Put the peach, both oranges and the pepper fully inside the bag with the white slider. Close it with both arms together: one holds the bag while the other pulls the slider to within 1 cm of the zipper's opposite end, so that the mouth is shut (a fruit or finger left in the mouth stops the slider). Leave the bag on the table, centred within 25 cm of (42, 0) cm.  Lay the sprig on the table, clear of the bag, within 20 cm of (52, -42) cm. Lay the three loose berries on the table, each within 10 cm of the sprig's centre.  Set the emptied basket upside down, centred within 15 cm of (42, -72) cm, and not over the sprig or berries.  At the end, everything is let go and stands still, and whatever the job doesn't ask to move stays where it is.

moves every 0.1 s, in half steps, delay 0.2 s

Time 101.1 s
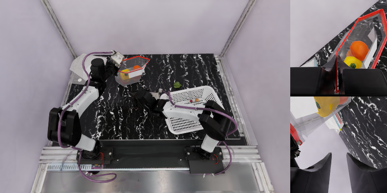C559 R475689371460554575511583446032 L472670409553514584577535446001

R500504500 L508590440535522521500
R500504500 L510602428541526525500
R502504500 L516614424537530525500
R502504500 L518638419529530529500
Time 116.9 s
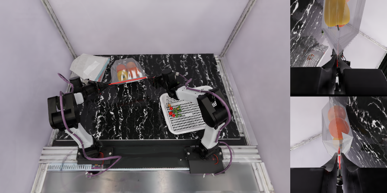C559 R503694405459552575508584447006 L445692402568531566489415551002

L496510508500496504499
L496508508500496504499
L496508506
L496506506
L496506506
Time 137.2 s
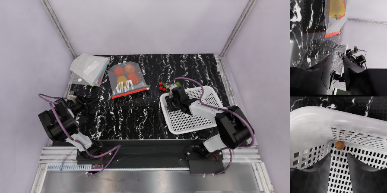C559 R538727366476578558593500538035 L429700375562523575513403519026

R498512518506504500500
R498514516506504500500
R500512514506502500500
R500506512
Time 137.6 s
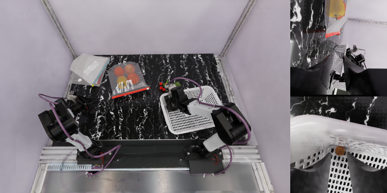C559 R537729367476577559593500537035 L429700375562523575513403519026

R502502510
R502498508504502498494
R502500508504504498494
R502500506502504498489
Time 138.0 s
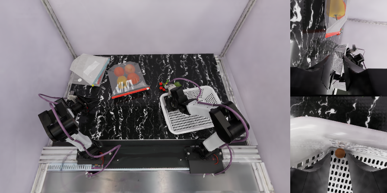C559 R537730368475576560593500537034 L429700375562523575513403519026

R502500506502504498489
R502500504502502498489
R500498504502502500489
R500498502502500500489
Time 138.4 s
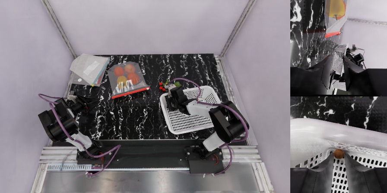C559 R537730369477576561593499536022 L429700375562523575513403519026

R498498502500500500494
R498498502500500500494
R498498500500500500494
R498498500500500500504
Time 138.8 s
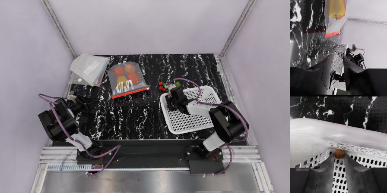C559 R537730369477576561593499536020 L429700375562523575513403519026

hold
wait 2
R508446496
R518394492
R524348489
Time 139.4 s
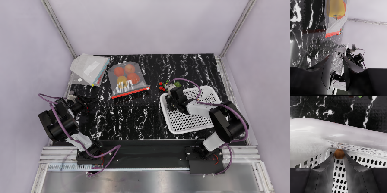C559 R537730369478576561593498536020 L429700375562523575513403519026

R524318493
R520338511494496498500
R517370524484494490500
R505416548476490487500
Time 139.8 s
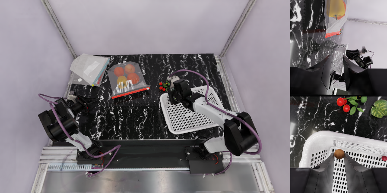C559 R538707371476571566594499535020 L429700375562523575513403519026

R496450566472486485500
R494496590472484485500
R493524610472484485500
R493550618476484489500
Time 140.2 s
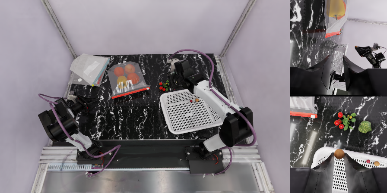C559 R536689384477574564593498536020 L429700375562523575513403519026

R495564620478484491500
R501584602482484492500
R504594590484484494500
R510610572486486496500
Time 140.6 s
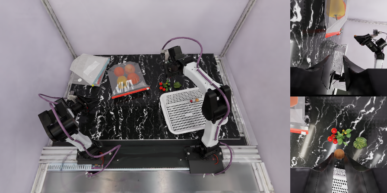C559 R533699408480582554592496540020 L429700375562523575513403519026

R512620566488486498500
R511616548494488500500
R507606538500490504500
R501570526504492506500
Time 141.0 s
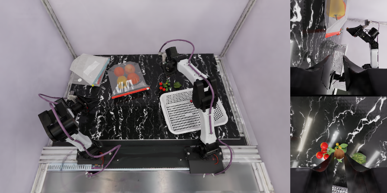C559 R535720417481587545590497544020 L429700375562523575513403519026

R498548516506492506500
R500530510504494504500
R502524506502494504500
R504518502500496504515
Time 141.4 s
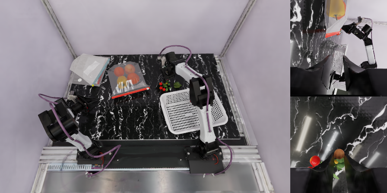C559 R535728420480586547589497545020 L429700375562523575513403519026

R504516498498496502515
R506516494496496502513
R508516492494496502500
R508516492494496502500
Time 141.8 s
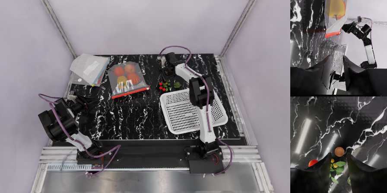C559 R534729422479585549589496545034 L429700375562523575513403519026

R508516492494496502500
R508514492496496502500
R514460486
R517406480
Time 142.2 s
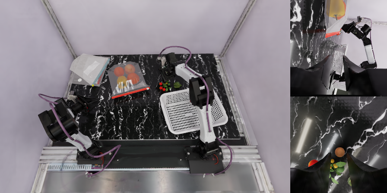C559 R535730421478585547589498546034 L429700375562523575513403519026

R543372455504506502500
R568342432510512504500
R590324414518516506500
R603334405520520505500
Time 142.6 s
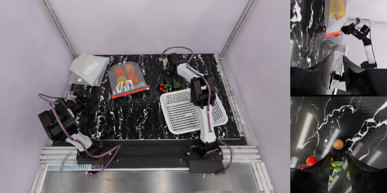C559 R539727416479588543589499545034 L429700375562523575513403519026

R603360403518520506500
R603384397514520506500
R599408395512518504500
R599420393512518504500
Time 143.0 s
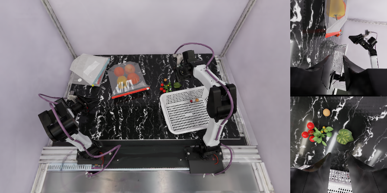C559 R557703401482582554594498534034 L429700375562523575513403519026

R589456400510516504500
R581486406510514504500
R568536418508510504500
R560568432508508502500
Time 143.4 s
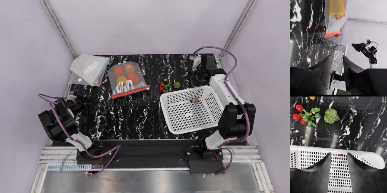C559 R571696387487579560597498525034 L429700375562523575513403519026

R555594448514506502500
R555604460518506502500
R536560487522502499500
R518510516524498497500
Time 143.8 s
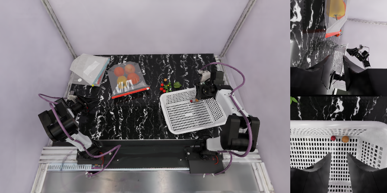C559 R582715370490582557599501516034 L429700375562523575513403519026

R503464542526494497500
R499458540524496497500
R497466526516496498500
R497468520514498498500
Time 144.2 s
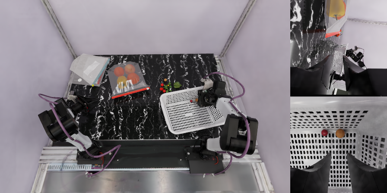C559 R585720370490579560599500516034 L429700375562523575513403519026

R496472516512498500500
R498480512508498500500
R498488508
R500496506
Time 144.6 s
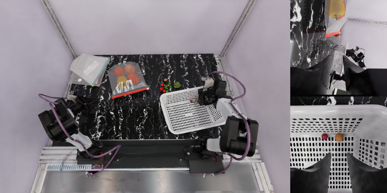C559 R585717372490576565599499516034 L429700375562523575513403519026

R500496504
hold
hold
R500504498
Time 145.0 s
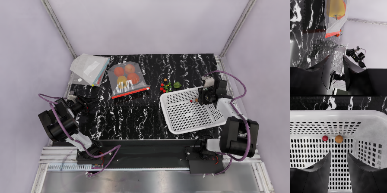C559 R585716372490575566599498516034 L429700375562523575513403519026

R500504498
R500504498
R500504498
R500506496
R498506496
R500506496
R500506496
R500504496
R500502496
R500502496
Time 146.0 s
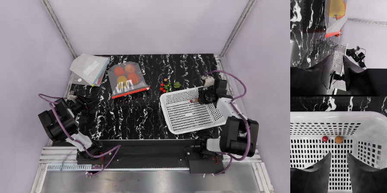C559 R585716373490575565599498517034 L429700375562523575513403519026

R496524508
R494540518
R493552526498502500500
R495540522
R499532522
R502526518506506498500
